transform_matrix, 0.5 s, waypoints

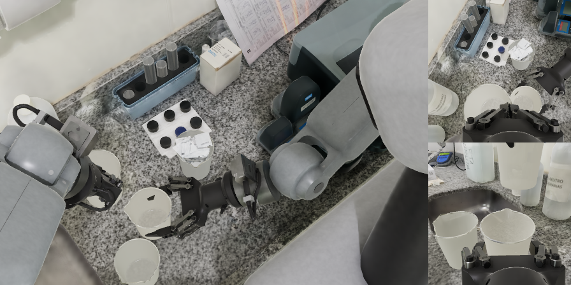R 359 109 62, 45 77 -45, 86 -51 0, 72. L 384 138 215, 21 -36 -91, -93 -35 -8, 4. Camera -8 238 1016, 38 -30 -87, -62 -79 0
right matrix: 0.229 0.861 0.454 0.359 0.386 -0.508 0.770 0.109 0.894 -0.002 -0.449 0.062; gripper: 0.072
left matrix: 0.289 -0.934 0.209 0.384 -0.864 -0.349 -0.364 0.138 0.413 -0.076 -0.908 0.215; gripper: 0.004

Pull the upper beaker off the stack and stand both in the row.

right matrix: 0.175 0.916 0.360 0.310 0.404 -0.400 0.822 0.032 0.898 0.001 -0.441 0.067; gripper: 0.060
left matrix: 0.146 -0.977 0.153 0.323 -0.897 -0.196 -0.396 0.097 0.417 -0.080 -0.906 0.221; gripper: 0.000
